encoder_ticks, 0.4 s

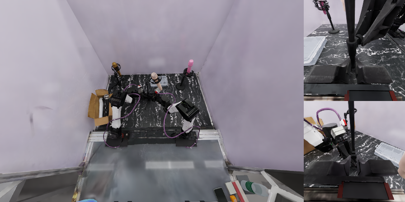R joints 39 102 37 67 -8 1, 355 18 152, 67 74 2, 74 -67 -1, 21. L joints -16 129 56 74 76 -1, 375 30 78, -2 -100 1, -100 2 -1, 13. Camera -197 -22 977, 50 2 -87, 1 -100 -2
2491,3213,2472,2812,1954,2064,21,1866,3515,2690,2895,2907,2037,13

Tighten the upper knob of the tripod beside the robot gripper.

2490,3230,2462,2853,1999,2231,1,1865,3517,2667,2800,2917,2065,0
